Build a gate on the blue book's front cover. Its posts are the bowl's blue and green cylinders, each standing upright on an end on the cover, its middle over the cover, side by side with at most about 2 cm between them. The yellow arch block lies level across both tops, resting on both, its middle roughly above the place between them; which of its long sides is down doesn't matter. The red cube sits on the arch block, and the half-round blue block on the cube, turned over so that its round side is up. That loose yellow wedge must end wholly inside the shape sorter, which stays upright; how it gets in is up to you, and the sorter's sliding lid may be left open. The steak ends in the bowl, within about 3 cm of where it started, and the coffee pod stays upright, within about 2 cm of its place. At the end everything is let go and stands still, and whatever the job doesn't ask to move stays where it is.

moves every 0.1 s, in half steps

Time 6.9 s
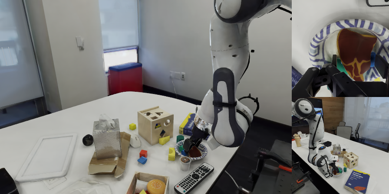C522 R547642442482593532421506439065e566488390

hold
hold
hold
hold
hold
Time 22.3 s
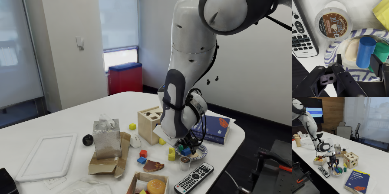C522 R545639437533593517448502586051e543488358

R498518516
R498518516
R498518512
R498514510
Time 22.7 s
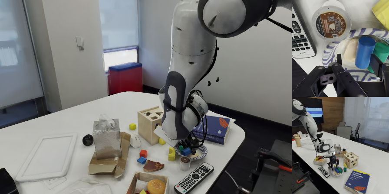C522 R545641438532593519448501585051e542490358

R496510508
R494504506
R496500502
hold
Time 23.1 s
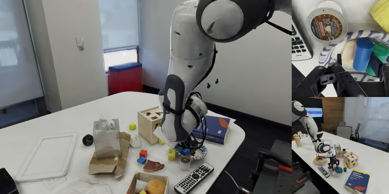C522 R544642439532593520448500585051e542491358

hold
R502496498
R502496498
R500496498
R500496498
R500496498
R500496498
R500496498
R500496498
R500496498
R500496498
R500496498
R500498498
R502498496
R504506496
R506512494
R508516494
R508522494
R510526494
R510528496
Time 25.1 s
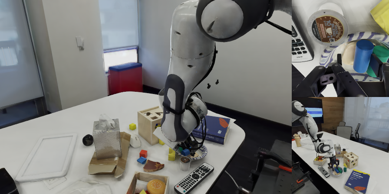C522 R544643438532593519448500586051e542491359

R510526498
R508524500
R506520502
R504518504
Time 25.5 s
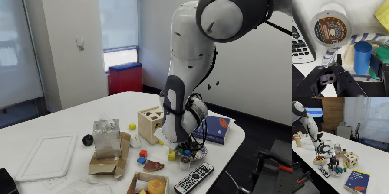C522 R545644438532593518448501586051e542492359

R504518504
R504518504
R502516504
R500514506
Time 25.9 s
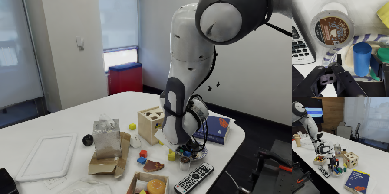C522 R546645438532593519448501585051e542493359

R498508504
R496504504
R496502502
hold
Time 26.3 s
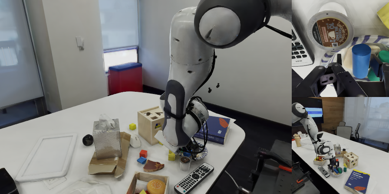C522 R546646438532593520448500585051e541494359

hold
hold
R500498500500500500460
R500498500500500500460
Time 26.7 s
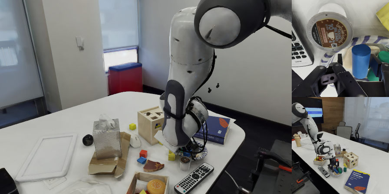C522 R545646438532593520448500585044e541494359

R500498500500500500460
R502498500500500500460
R502498500500500498469
R502498498500500498471
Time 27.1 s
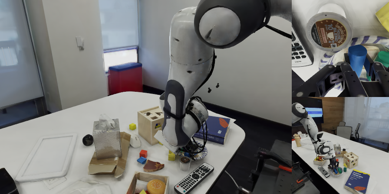C522 R545646438532593520448500585029e541494359

R502498498500500498471
R502498498500500498471
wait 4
R502466498
R502434498
R504408500498502502490
R504390496496502504490
R516406506488504518490
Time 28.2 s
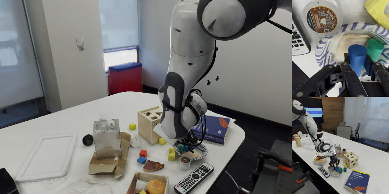C522 R545639441532592521448498586029e542490357

R528428518482504532490
R538450532478506542490
R540464546478508552490
R536466554480508556490
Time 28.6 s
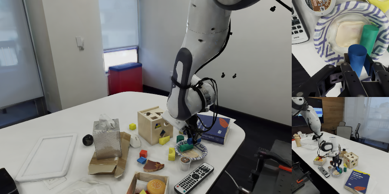C522 R550633446517598510453499588029e557479372

R528466556482508558490
R522464556484508558490
R518464558486506556490
R518468562486506556490
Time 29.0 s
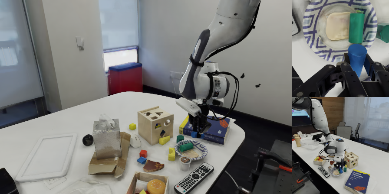C522 R555631453493600501459496591029e578474389

R518472562486508554490
R518476560484508554490
R518480562484508554490
R516486564484508554490
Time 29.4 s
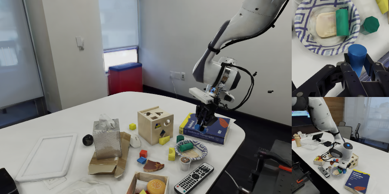C522 R560626461468594494465494594029e601474397

R516494568484508554490
R516498570486510554490
R516500572486510554490
R518500574486510554490
